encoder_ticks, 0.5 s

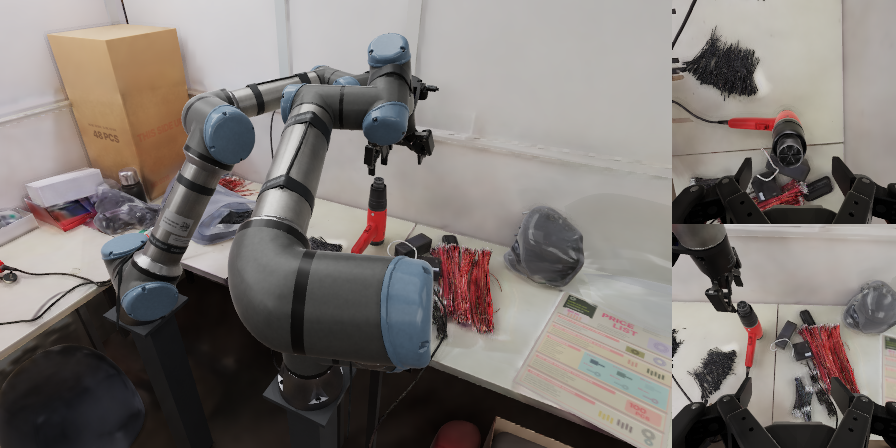R joints -71 -53 -111 -76 81 15, 378 -323 433, 50 1 -86, 2 -100 0, 88. L joints -116 -126 -50 -94 90 -112, 610 -175 273, 1 0 -100, 100 -8 1, 88. Camera -503 -594 830, 75 38 -54, 46 -89 0
1240,1442,781,1178,2975,2221,88,729,611,1480,984,3070,776,88

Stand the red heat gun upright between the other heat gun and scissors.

1240,1442,781,1178,2975,2221,88,723,602,1491,977,3073,768,88
